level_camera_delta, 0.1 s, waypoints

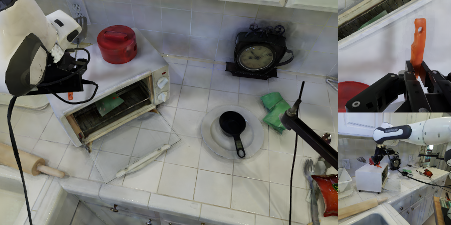R -284 544 487, -4 94 34, -99 -1 -10, 15. Camera 792, -1 83 56, 100 2 0

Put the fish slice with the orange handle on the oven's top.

R501523496500501499485
